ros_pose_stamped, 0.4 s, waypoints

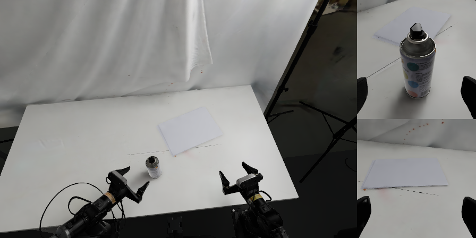R 172 -245 169, 91 29 -28, 30 -95 -1, 100. L 181 149 146, 69 -58 -44, -64 -77 -1, 100. Camera -109 -17 975, 56 -3 -83, -7 -100 -2
right_pose: {position: {x: 0.1718, y: -0.2445, z: 0.1688}, orientation: {x: -0.793, y: -0.116, z: -0.591, w: 0.095}}
right_gripper: {position: 0.0998}
left_pose: {position: {x: 0.1807, y: 0.1492, z: 0.1457}, orientation: {x: 0.796, y: -0.292, z: 0.499, w: 0.179}}
left_gripper: {position: 0.0998}

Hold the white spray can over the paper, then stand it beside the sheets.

left_pose: {position: {x: 0.2146, y: 0.1157, z: 0.1185}, orientation: {x: 0.793, y: -0.292, z: 0.501, w: 0.187}}
